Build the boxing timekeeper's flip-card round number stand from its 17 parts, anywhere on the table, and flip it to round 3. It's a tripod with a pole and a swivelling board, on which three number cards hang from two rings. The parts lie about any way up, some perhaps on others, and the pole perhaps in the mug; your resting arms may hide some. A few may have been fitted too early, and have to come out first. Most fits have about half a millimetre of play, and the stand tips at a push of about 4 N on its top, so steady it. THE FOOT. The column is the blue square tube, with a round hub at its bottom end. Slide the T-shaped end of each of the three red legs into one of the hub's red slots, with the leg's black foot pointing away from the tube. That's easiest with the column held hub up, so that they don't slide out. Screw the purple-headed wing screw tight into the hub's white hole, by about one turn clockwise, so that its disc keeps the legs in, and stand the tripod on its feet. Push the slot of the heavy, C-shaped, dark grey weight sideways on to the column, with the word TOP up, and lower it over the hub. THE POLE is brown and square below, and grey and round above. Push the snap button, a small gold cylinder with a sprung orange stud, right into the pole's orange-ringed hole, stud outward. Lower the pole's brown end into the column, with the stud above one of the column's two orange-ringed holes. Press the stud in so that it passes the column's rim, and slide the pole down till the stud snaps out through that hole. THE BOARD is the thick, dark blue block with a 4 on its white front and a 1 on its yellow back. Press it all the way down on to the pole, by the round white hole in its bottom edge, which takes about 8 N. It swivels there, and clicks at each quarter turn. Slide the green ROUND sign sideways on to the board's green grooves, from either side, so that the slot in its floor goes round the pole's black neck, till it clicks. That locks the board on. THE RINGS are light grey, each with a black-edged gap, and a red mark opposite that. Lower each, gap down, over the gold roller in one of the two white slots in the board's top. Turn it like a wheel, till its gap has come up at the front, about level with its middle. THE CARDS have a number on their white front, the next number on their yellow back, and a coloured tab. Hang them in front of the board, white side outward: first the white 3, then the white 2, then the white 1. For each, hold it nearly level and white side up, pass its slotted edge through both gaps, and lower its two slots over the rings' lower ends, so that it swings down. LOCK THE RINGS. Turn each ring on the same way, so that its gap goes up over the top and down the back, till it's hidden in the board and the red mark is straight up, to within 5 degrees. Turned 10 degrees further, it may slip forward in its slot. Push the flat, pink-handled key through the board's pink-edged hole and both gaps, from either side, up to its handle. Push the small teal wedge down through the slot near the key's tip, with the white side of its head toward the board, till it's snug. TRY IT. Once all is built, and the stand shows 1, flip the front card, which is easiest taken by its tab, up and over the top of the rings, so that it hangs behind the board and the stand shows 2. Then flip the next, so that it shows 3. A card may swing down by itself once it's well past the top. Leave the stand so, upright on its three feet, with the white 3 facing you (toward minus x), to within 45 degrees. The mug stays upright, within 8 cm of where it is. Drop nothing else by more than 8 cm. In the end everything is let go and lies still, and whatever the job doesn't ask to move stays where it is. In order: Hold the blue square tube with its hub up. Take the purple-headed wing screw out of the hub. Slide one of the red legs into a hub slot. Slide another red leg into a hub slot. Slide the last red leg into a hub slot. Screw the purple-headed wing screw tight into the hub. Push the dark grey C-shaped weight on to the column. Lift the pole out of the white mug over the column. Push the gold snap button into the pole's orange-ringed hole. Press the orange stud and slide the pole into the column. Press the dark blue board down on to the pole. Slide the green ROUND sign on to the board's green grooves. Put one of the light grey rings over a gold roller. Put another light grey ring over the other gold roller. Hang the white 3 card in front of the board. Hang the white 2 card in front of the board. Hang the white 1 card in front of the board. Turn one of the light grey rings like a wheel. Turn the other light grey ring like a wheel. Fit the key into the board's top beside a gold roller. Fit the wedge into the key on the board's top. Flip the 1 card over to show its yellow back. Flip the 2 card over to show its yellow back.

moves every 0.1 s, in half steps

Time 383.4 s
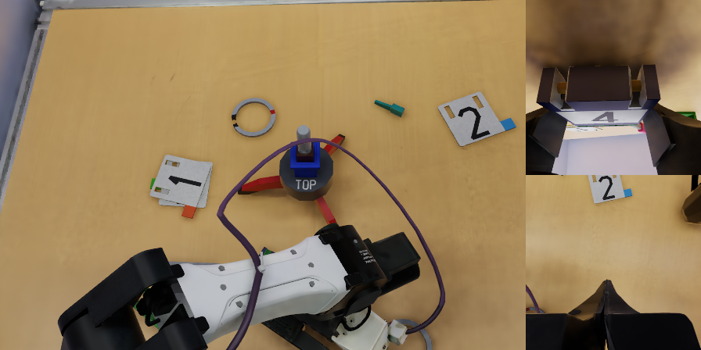C564 R569661321491564576599500512000 L485712305477596513447498415076

L485454493498498506490
L488422499504492502490
L492396507514484495490
L504364526531468478490
L511336543549454461490
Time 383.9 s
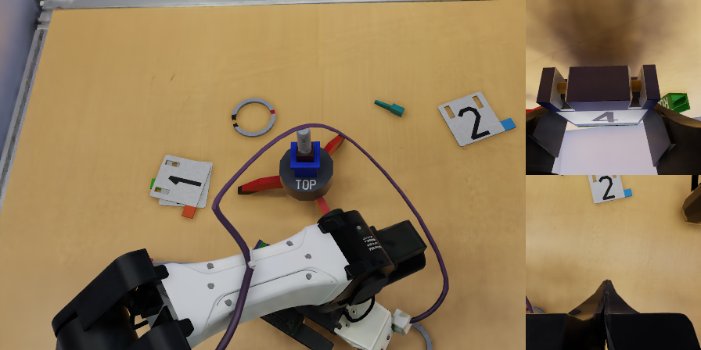C564 R569661321491564576599500512000 L485702306476596514453501412076

L516320559562440446490
L517320567570432437490
L517334571568426431490
L519348571567424427490
L521356573565424421490
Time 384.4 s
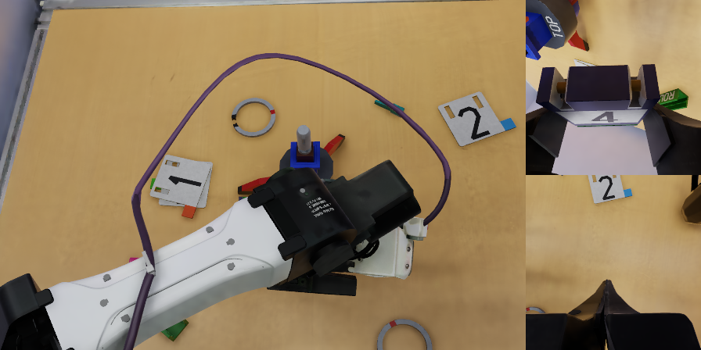C564 R569661321491564576599500512000 L488676316496591541494541409076

L527354576566424415490
L531352578566426407490
L531348580566426403490
L531348580565426397490
L531346580565428393490
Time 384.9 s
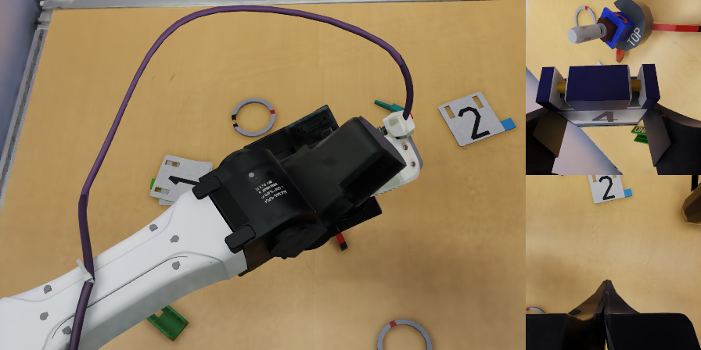C564 R569661321491564576599500512000 L491660328508574567548556432076

L531346580565430387490
L529346580566430385490
L525352576564434381490
L521362573562436380490
L512394565557444388490
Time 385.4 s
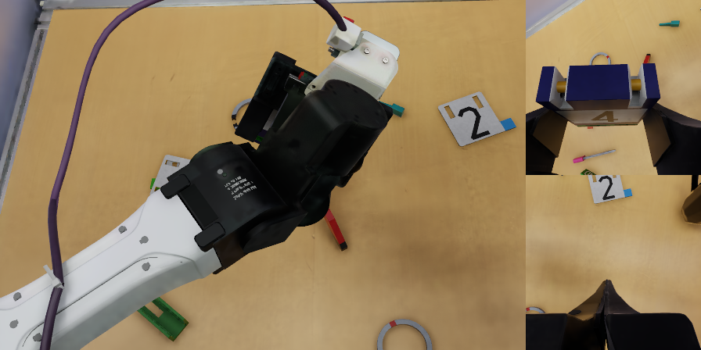C564 R569661321491564576599500512000 L496646340511547588590533471076

L510412559553448394490
L505448542543464419490
L502472526534474440490
L497486512525484460490
L492488503520490471490
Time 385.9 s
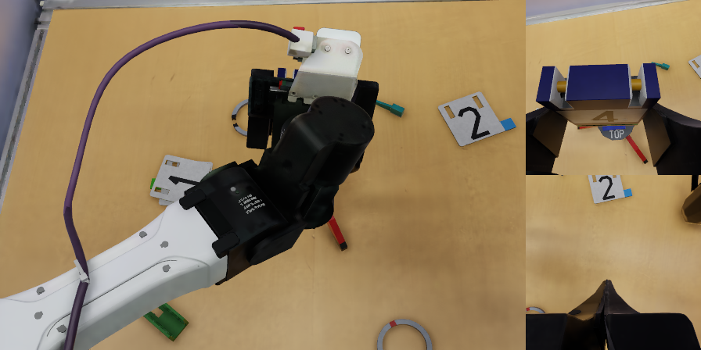C564 R569661321491564576599500512000 L497651346507533594599511489076

L492474501518492475490
L494472498515494479490
L494472498511496483490
L496470498511496483490
L496470498511496483490
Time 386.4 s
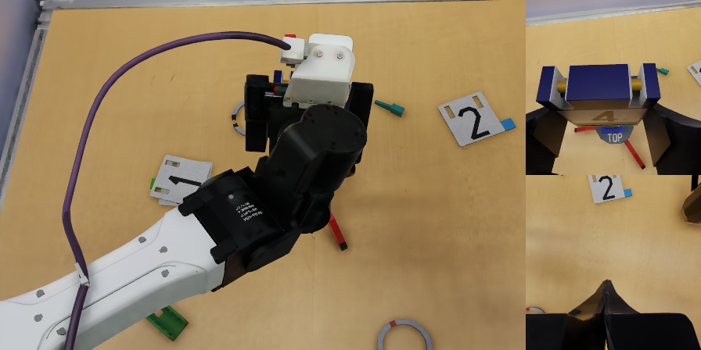C564 R569661321491564576599500512000 L496652346506531595599508491076

L498468498511496483490
L498468498509496483490
L498466498509498485490
L500468498507498489490
L500476500507500491490
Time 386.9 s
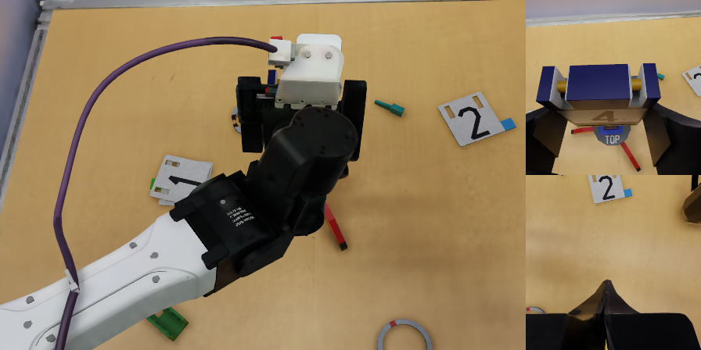C564 R569661321491564576599500512000 L496649346507527596600503492076

L504486502504500496490
L506496502
L504502500
L504502500
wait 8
L502508500
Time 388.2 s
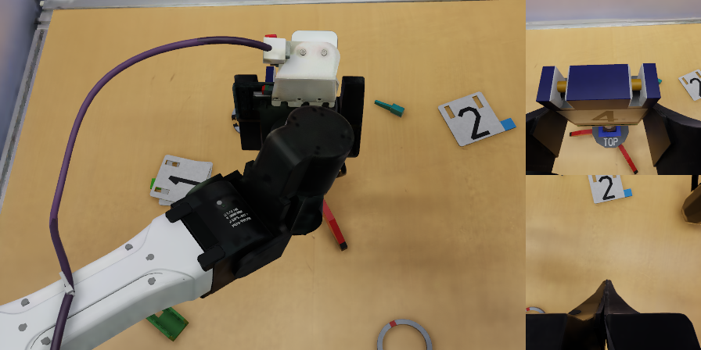C564 R569661321491564576599500512000 L496648346507526596600501493076

L504514498500498502490
L504516498
L502520500
L502522500
L502524498
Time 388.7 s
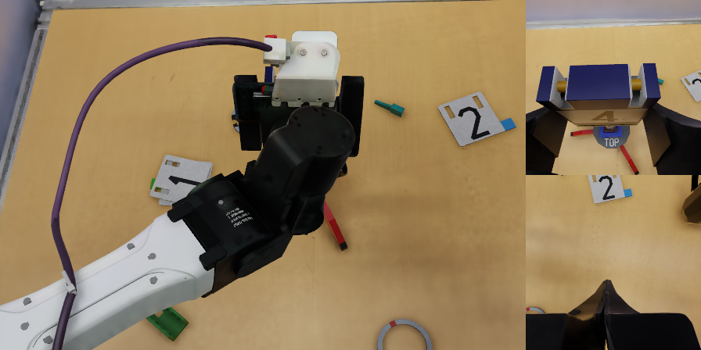C564 R569661321491564576599500512000 L495648346505526596600501494076

L502528498
L502530498
L502530498
L502526498
L502524498
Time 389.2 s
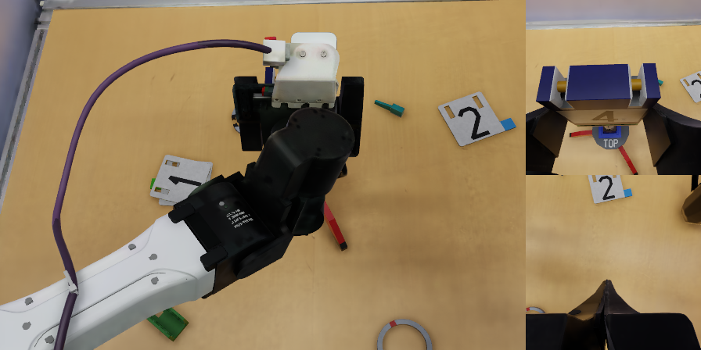C564 R569661321491564576599500512000 L495648346506525597600501494076

L502526496
L502526496
L502524496
L504514498
L504504498
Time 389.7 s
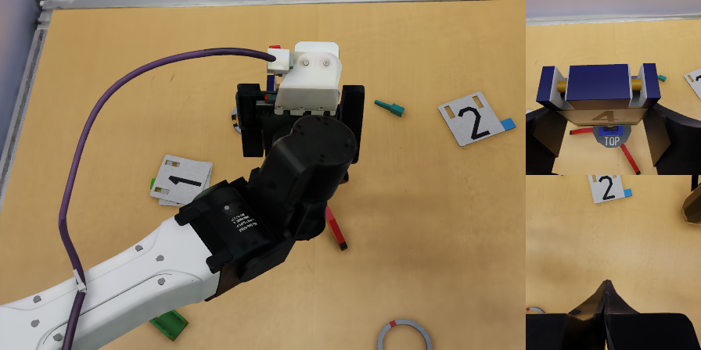C564 R569661321491564576599500512000 L495652346505526596600502494076

hold
hold
hold
hold
L498510504502498496490
L497518508504496494490
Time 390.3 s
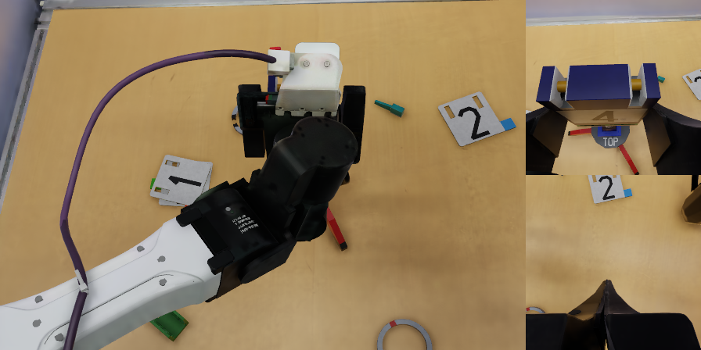C564 R569661321491564576599500512000 L496652346505525597600501494076

L494534506502498498490
L494542506498498500490
L494560498491498511490
L493580490483496519490
L493572488483498519490
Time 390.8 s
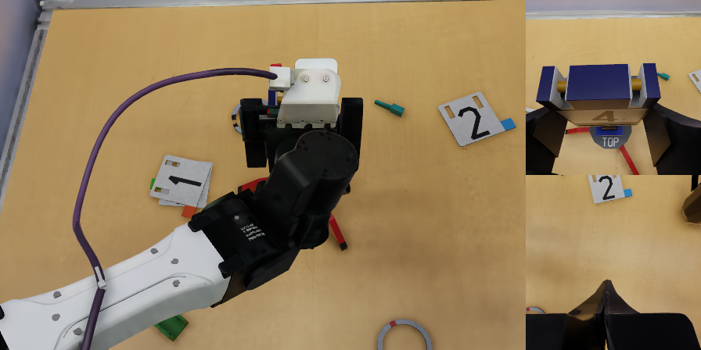C564 R569661321491564576599500512000 L495658346503525597600501497076

L487588483476494528490
L482616475468490536490
L480626473465490540490
L476634472463492545490
L470620468461512543490
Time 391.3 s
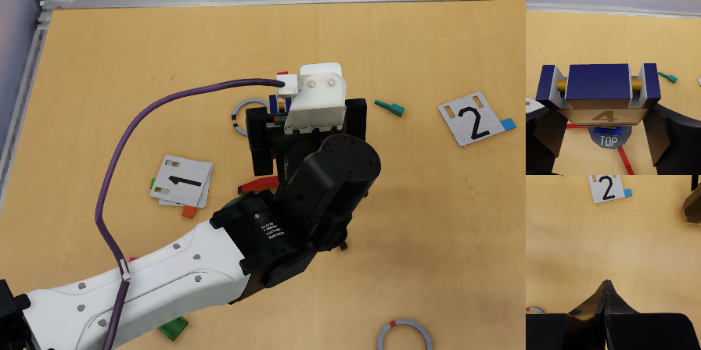C564 R569661321491564576599500512000 L495661346493525596600502507076

L464628468459532543490
L462636465455546543490
L467636462453544543490
L467642460451548549490
L467642460453536553490
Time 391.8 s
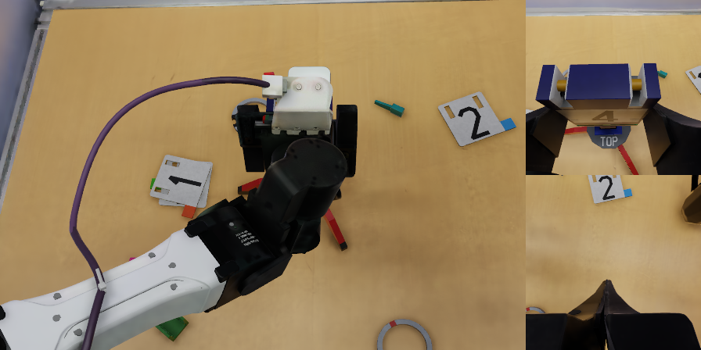C564 R569661321491564576599500512000 L495661346508525596600498492076

L465642458453530553490
L465642460455522553490
L463642460455518553490
L463642458455518551490
L463642458455516551490
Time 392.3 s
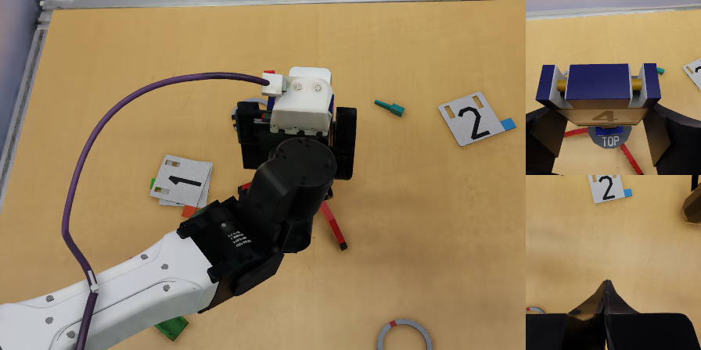C564 R569661321491564576599500512000 L495661346512525596599500488076

L463642458455516551490
L463642458455516551490
L463642458455516551490
L463642458455516551490
L463642458455516551490
L463642458455516551490
L463642458455516551490
L500500500500500500490
hold
L498506498
L496508502
L494510500496492502490
L490510499496484504490
L494510498496484504490
L500508500496486506490
L500508500494492506514
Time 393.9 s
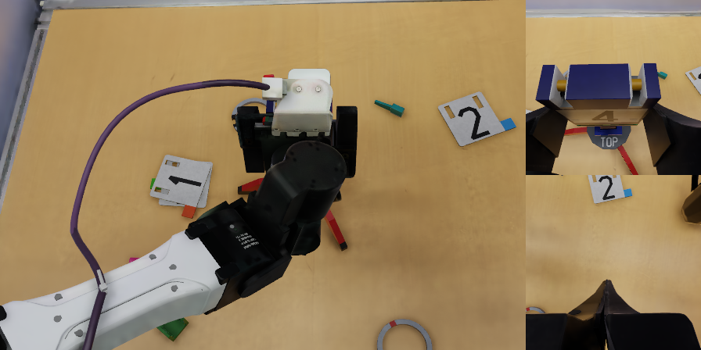C564 R569661321491564576599500512000 L495661346505524597600499495076

L500508500494496506509
L500508500494498504508
L502504500494500504500
L502504500496500504500
L504502500496500504500
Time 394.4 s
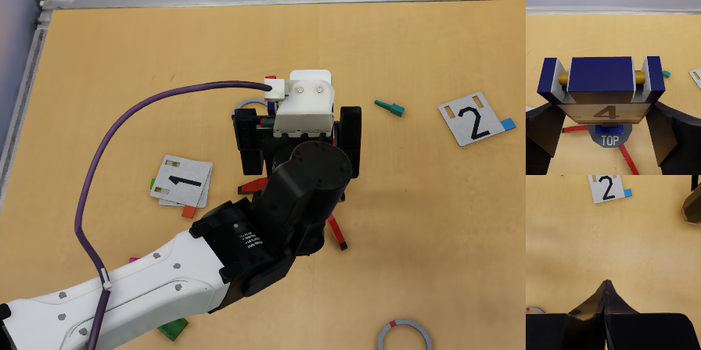C564 R569661321491564576599500512000 L495662346504525597600500496083

hold
hold
hold
hold
hold
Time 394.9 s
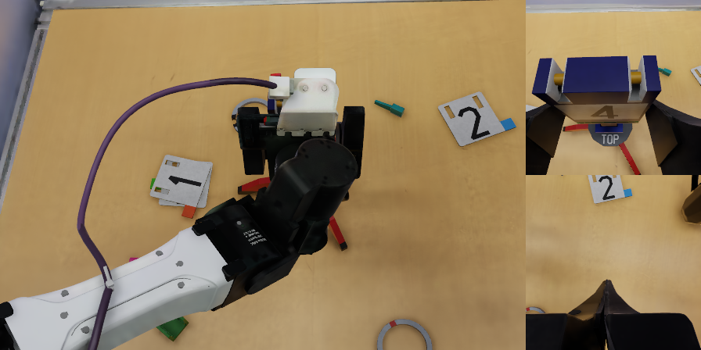C564 R569661321491564576599500512000 L495662346503527596600501496083

hold
hold
R478502499506500500540 L493498480498498502500
R454506499512498497540 L487496457498496502500
R413516488518492499540 L483496429494498504500
R388516478524488500518 L476492411492500505500
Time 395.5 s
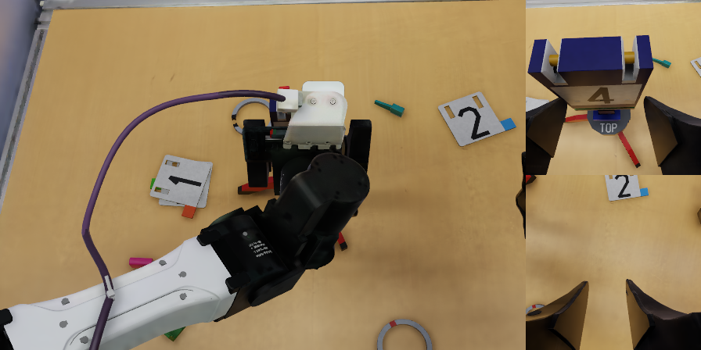C564 R559665319486563576598498520044 L496662340503528596600503496083

R376514472528488504515 L433496404478504505500
R374510472530488506507 L395510405466508508500
R372508473531488510500 L359524429456510507500
R370508473531488512500 L348534448448516504500
R366506473531486516500 L346544472446516496500
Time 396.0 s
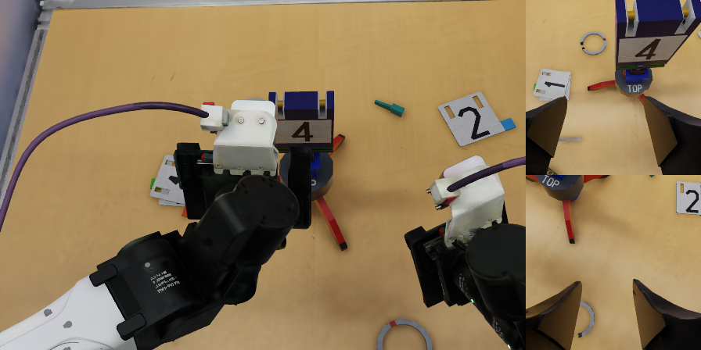C564 R530671308467553578591496541055 L478657328508542590600498492083

R362506473529486520500 L356552478445520492500
R360508471526484522500 L366556479449522485500
R357506468524484524500 L374550478453524481500
R353504468524482526500 L390542479462522478500
R351504464522480529500 L404536478470518478500
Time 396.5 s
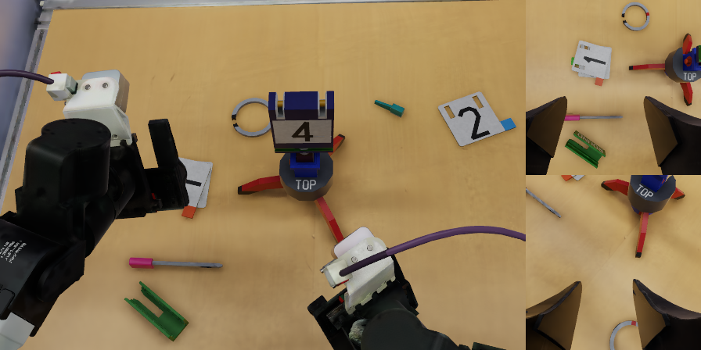C564 R501679297448543574581496559055 L446660330511561579599484499083

R353508464520480529500 L433528481481514483500
R353506464518478531500 L447520486487508487500
R353510466516478531500 L477514486493510492500
R349506468516476531500 L493510486498510494500
R344506476514476531500 L505508490500512498500
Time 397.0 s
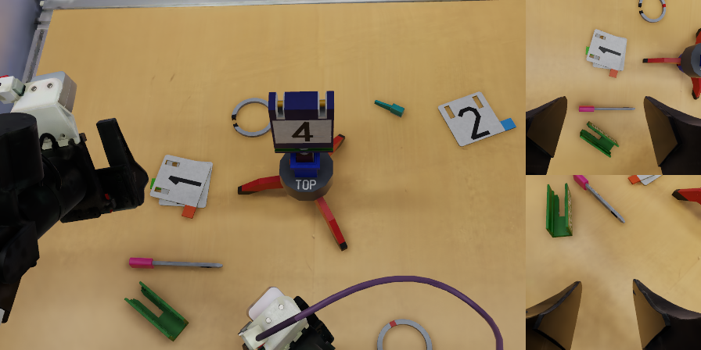C564 R476693288434536566570497571055 L436662330514566574598478501083

R338502481514476531500 L505506490500510498500
R356510500510480527500 L501506492500508500500
R379520514507486522500 L501506492500508500500
R413516524507492514500 L499506492500506500500
R438510528505496510500 L500508494
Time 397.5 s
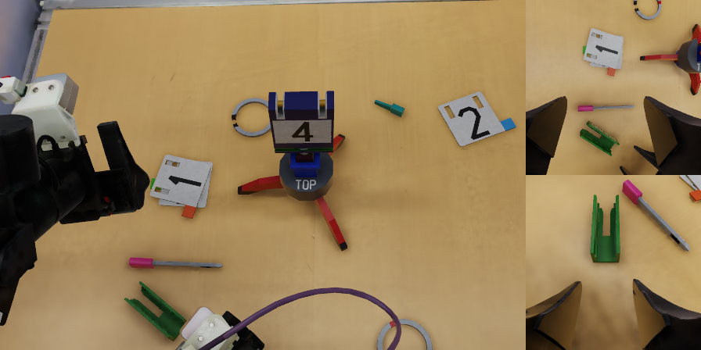C564 R454704287426531560562499578055 L436662329517565574597478498083

R462492525505500510500 L500508496
R475480520505500510500 L500506500
R481476511505500510500
R482476507505500508500
R484478507505500508500
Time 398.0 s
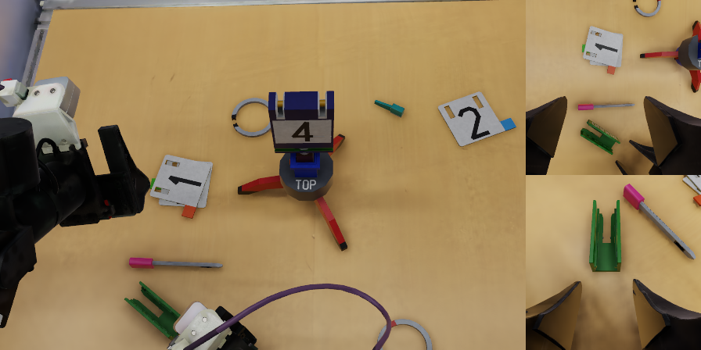C564 R452705289425529560563500578055 L437662328517565574597478497083

R484480507502500506500
R486482507502500506500
R492490505
R498498504
R502504502
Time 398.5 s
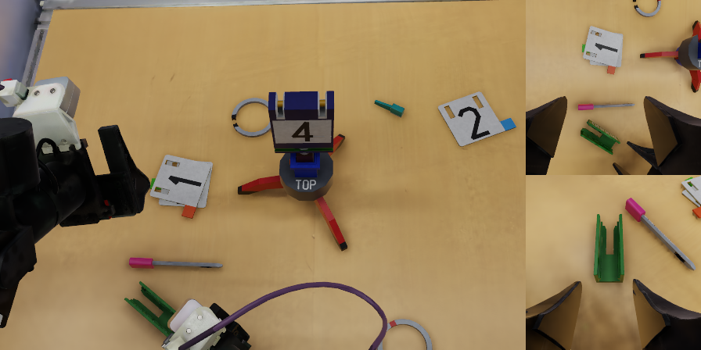C564 R450702290424526560562501578055 L437662328517565574597478497083

hold
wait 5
R489510511
R479516519502502498500
R475518522
R477518520
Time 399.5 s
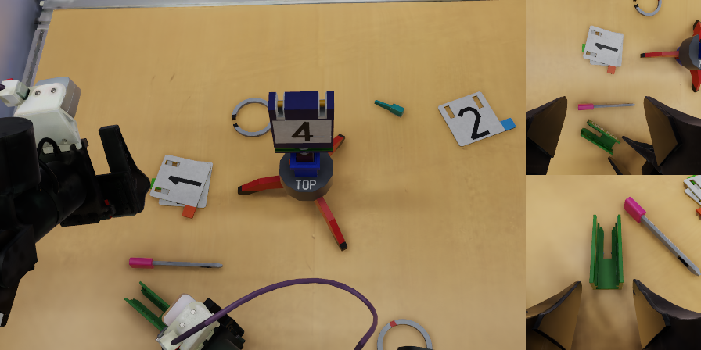C564 R448706293425527561563500578055 L437663328517566573597478497083

R481512515
R481508513
R485506511
R487504509
R487504509
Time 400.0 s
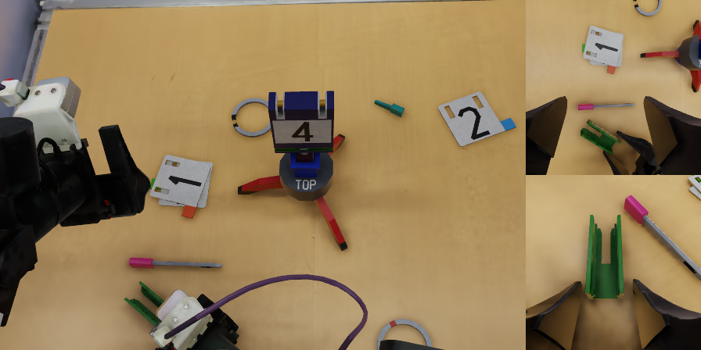C564 R445709295426527561563499577055 L437663328517566573597478497083

R485504509
R485504509
R488502507
R494500502
hold
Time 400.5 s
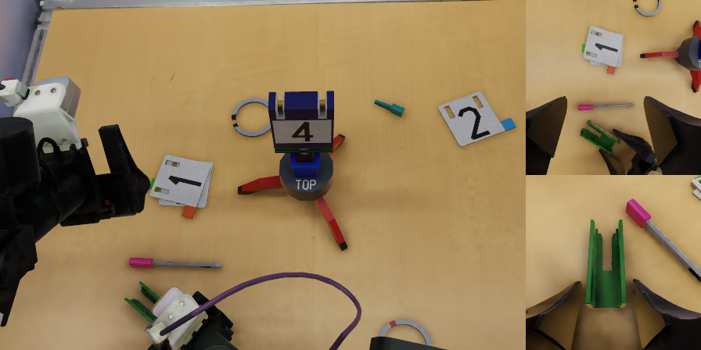C564 R443709296425526561563500578055 L437663328517566573597478497083

hold
hold
R498500502500500500465
R498500500500500500465
R498500500500500500474
R500500502500500500487
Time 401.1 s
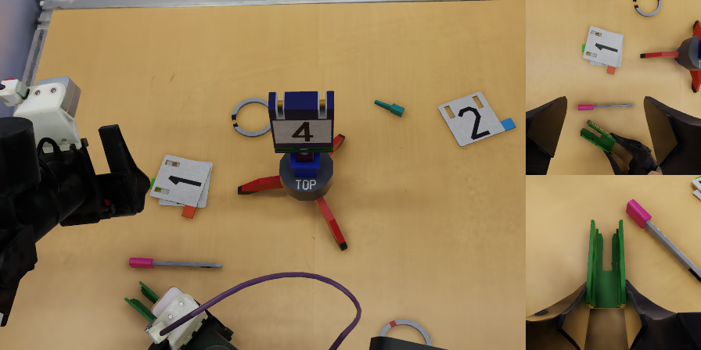C564 R443709296425526561563500578034 L437663329517566573597478497083

R500500500500500500487
R500500500500500500487
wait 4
R504488500498500494490
R508476497497500490490
R514452497497498486490
R522426495497496482490
R542392497499490478490
R554364502500486476490
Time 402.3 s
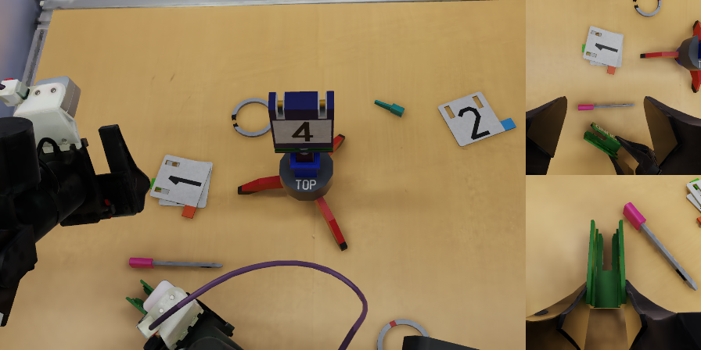C564 R446702296427534559561495579034 L437663329517566573597478497083

R581358509500480474490
R603372513500474468490
R623406514497468462490
R637436511495464456490
R645464506493460454490
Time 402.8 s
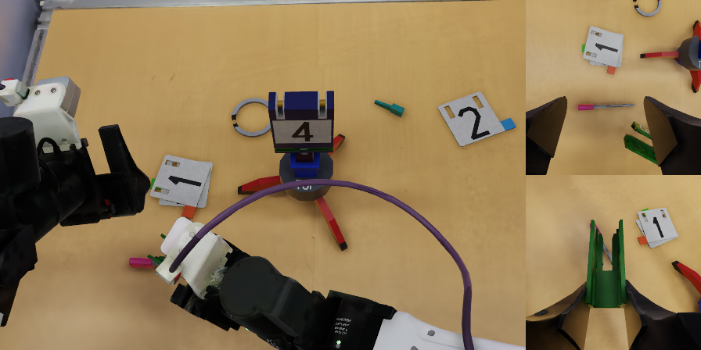C564 R464675304425542551550486585034 L437663329517566573597478497083

R648478502489456457490
R648484500487454463490
R646482498486452469490
R640480499485450479490
R634474497483448487490
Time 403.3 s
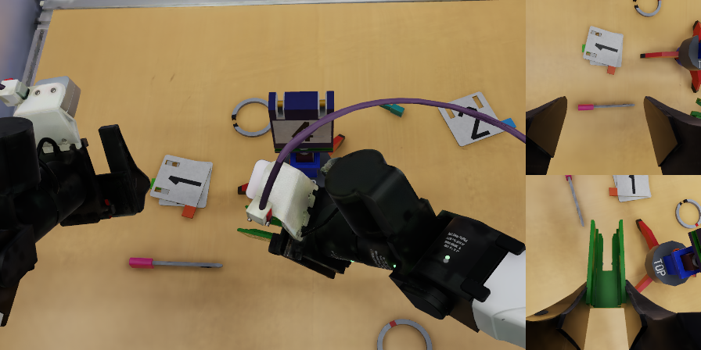C564 R490671313427558537533483593034 L437663329517566573597478497083

R632476497484446495490
R628478495482446501490
R624482494483446511490
R618488494481448517490
R610500501480452529490
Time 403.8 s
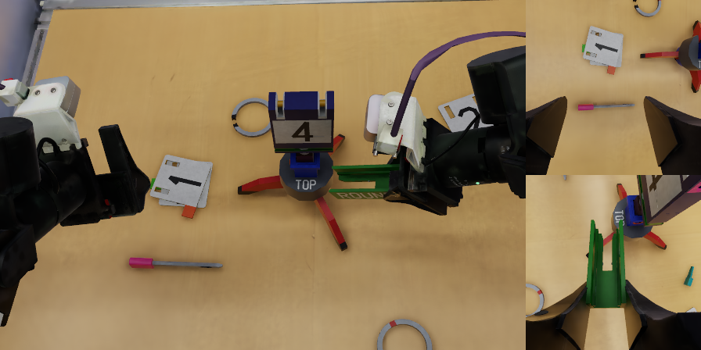C564 R521666326422559518514488598034 L437663329517566573597478497083

R602506503478456538490
R590506530484466553490
R580500557490478567490
R518502561494486567490
R460500555496492560490
